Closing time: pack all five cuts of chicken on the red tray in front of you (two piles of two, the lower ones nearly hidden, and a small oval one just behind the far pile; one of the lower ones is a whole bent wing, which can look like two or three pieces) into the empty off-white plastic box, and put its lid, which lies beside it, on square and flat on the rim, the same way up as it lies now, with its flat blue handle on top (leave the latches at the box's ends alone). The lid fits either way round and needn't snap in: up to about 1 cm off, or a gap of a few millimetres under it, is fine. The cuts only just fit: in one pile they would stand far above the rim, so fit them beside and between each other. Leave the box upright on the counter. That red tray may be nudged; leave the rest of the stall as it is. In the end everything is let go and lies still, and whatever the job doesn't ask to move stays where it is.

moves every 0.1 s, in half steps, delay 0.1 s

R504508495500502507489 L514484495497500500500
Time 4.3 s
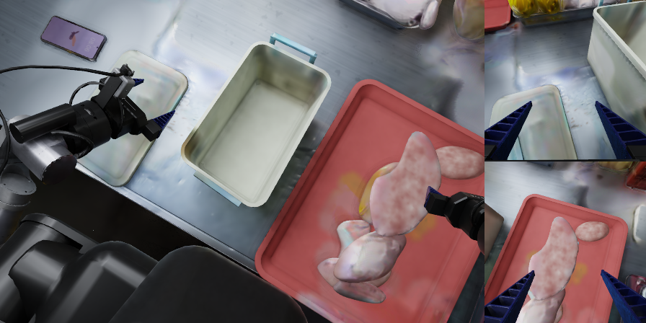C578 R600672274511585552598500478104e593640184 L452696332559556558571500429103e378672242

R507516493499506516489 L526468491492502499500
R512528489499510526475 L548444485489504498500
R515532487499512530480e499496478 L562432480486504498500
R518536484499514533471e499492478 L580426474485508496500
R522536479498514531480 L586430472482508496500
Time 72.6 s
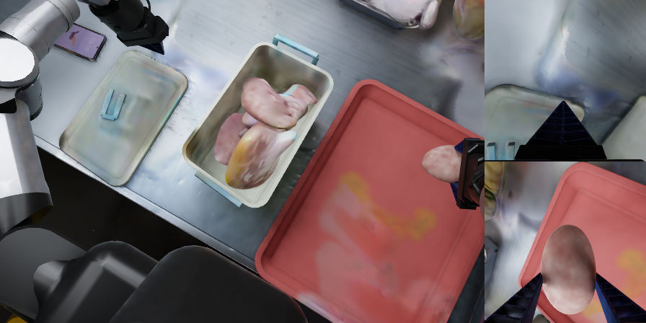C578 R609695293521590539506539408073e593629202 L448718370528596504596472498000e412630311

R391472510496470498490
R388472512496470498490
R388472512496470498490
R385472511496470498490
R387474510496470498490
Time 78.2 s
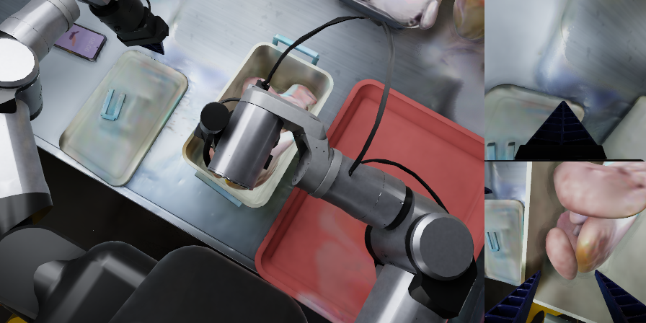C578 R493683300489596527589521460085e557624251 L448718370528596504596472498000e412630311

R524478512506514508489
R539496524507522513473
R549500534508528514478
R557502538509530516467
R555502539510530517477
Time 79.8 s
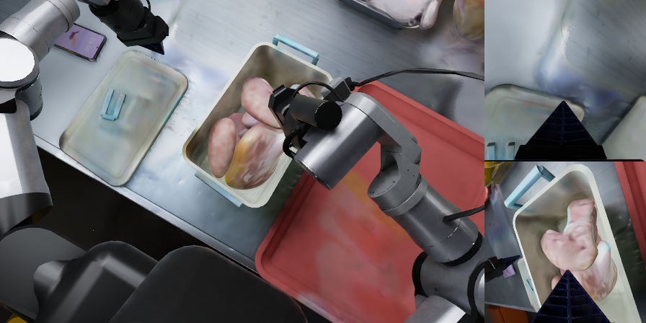C578 R517681317484587548555548431000e575630238 L448718370528596504596472498000e412630311

R499538498
R498530497
R499524498
R499520498
R499518498
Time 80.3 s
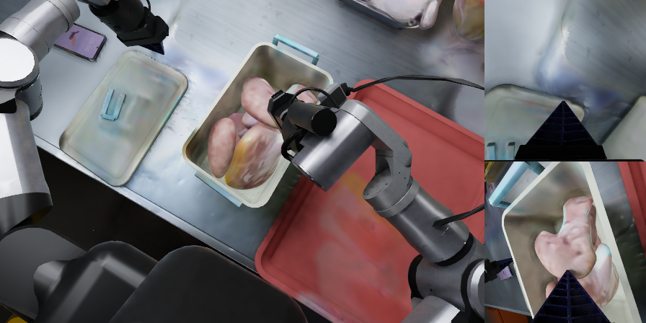C578 R517688317484587547555548431000e575633238 L448718370528596504596472498000e412630311

R500520497
R499516496
R499510496
R500506497
R500504497
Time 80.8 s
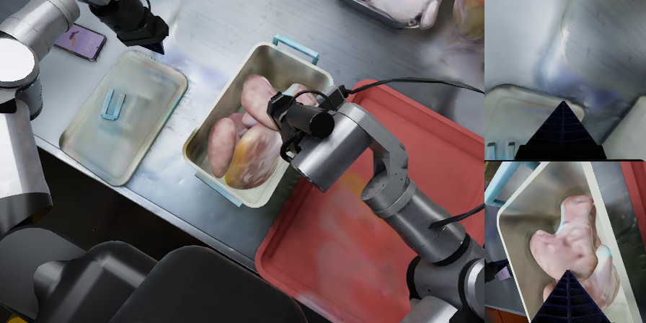C578 R517690317484587547555548431000e575634238 L448718370528596504596472498000e412630311

R500504497
R500504497
R500504497
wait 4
R500482500
R502464499
R502446503
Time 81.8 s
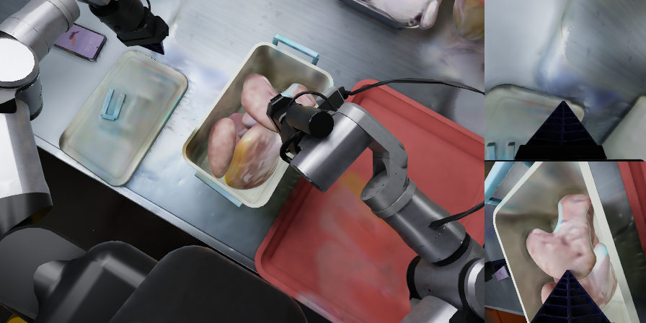C578 R517688316484587546555547431000e575633237 L448718370528596504596472498000e412630311

R505442504
R522454496506502501500
R539470486506504501500
R567478469505508504500
R584478459508508504500
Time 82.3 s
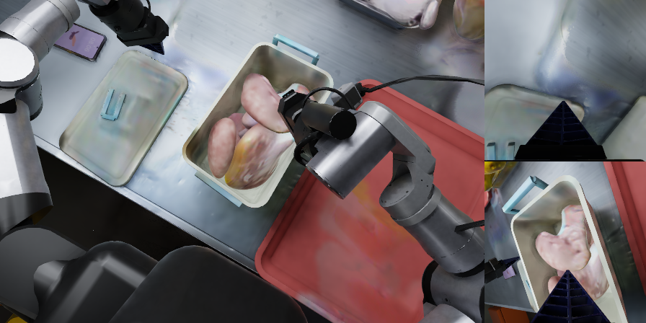C578 R525679312485586549552549430000e580629230 L448718370528596504596472498000e412630311

R598478454509508506500
R598476451509508506500
R600476455508510504500e540500398
R596476455508510504500e529498400
R576482465506508505500
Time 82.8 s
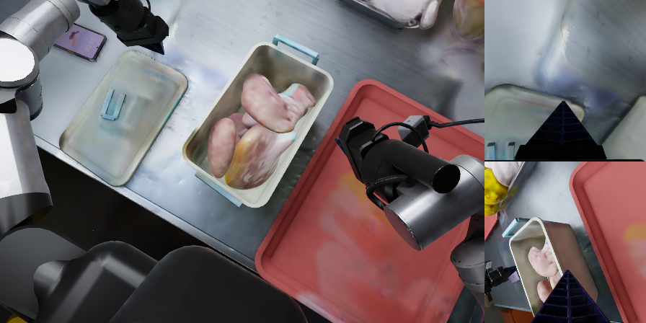C578 R551674299485582555545555430000e592628208 L448718370528596504596472498000e412630311

R558484475505506504500
R527490490
R510492500
R500494503
R500494503
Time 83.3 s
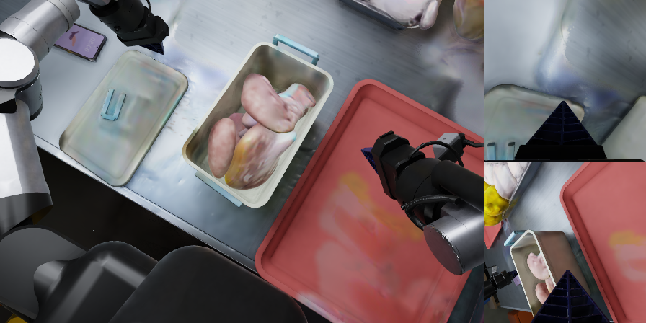C578 R558673296485581557542557430000e594626198 L448718370528596504596472498000e412630311

R500494503
R501494504
R501496502
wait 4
Le489522495
Le486548491
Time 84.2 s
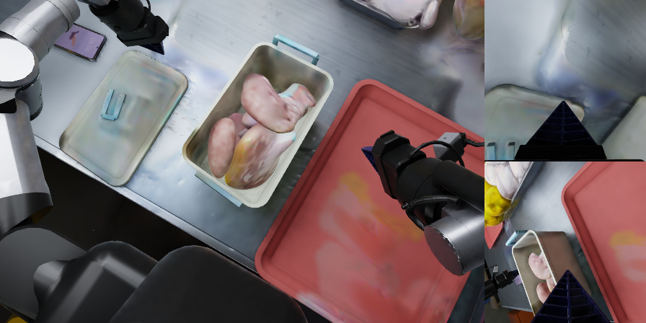C578 R558672296485581557542558430000e594626198 L447718370526596505597474498000e412632310

L509500499e491562487
L504502495e499568486
L487516482494494502500e508580484
L471534469489494505500
L465536469486492505500e501552487
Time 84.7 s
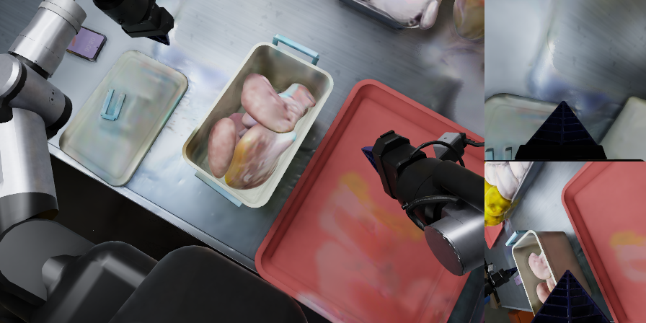C578 R558672296485581557542558430000e594626198 L453714374531595509595470493000e412640309

L457536472487492509500e502544489
L469536468486490505500
L459538468487492507500
L459540468486492508500
L457538472487492509500
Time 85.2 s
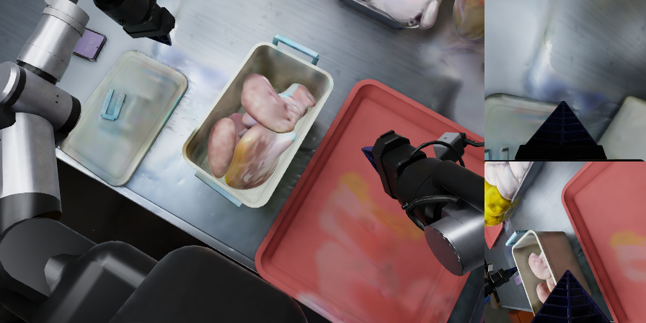C578 R558672296485581557542558430000e594626198 L451716373530595507595470495000e413644308

L474524482492494506500
L485514489
L491508491
L494504495
L496504498
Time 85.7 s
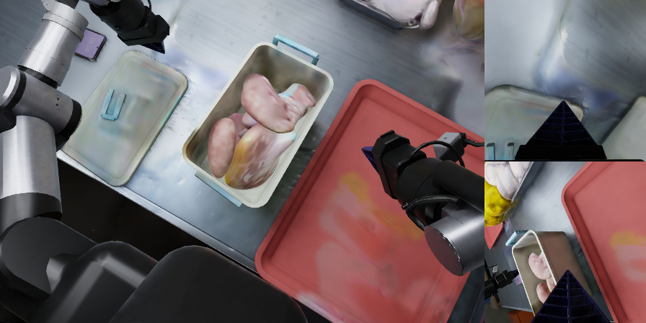C578 R558672296485581557542558430000e594626198 L449718370528596505596472498000e413646308

hold
hold
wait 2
L500518500
L499538498
L499544498
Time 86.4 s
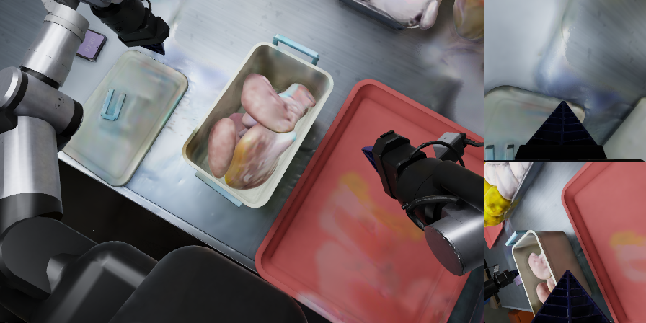C578 R558672296485581557542558430000e594626198 L449722370528596505596472498000e413647308

L496542498
L496528495
L493516490
L489508485
L489502481
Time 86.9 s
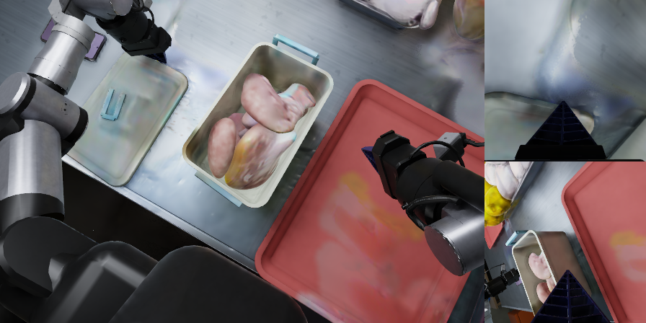C578 R558672296485581557542558430000e594626198 L447728368527596505596473499000e411650306

L487500472
L483502463
L482502461
L482502461
L483502463
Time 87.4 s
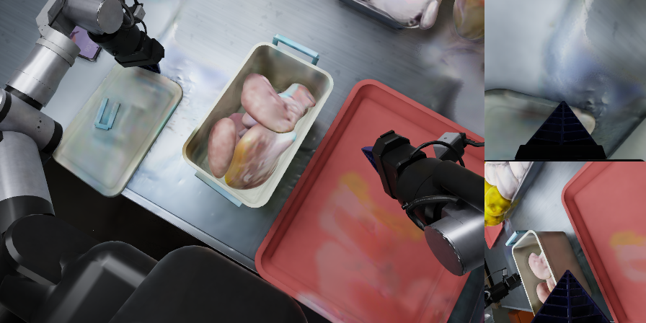C578 R558672296485581557542558430000e594626198 L444728361527596505596473499000e401652301

L482502461
L483500463
L483502463
L483502463
L483502463
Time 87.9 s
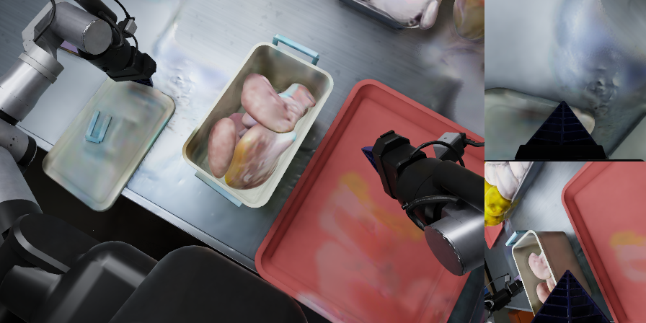C578 R558672296485581557542558430000e594626198 L439728350527596505596473499000e390652294

L492500479
L500502493
L502500499
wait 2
L504484505
L507470507
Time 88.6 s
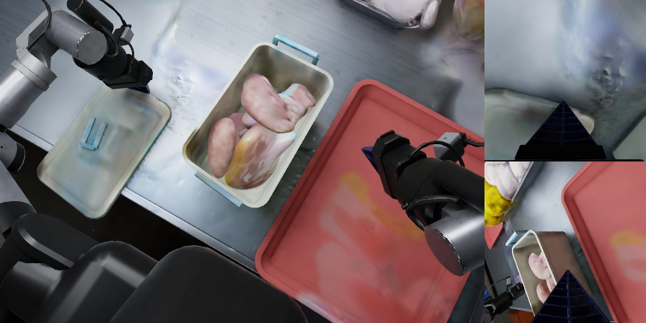C578 R558672296485581557542558430000e594626198 L437728347527596504596473499000e385651291

L506456495
L504454478
L490466458500500497500
L483476446501496494500
L468488425500492490500
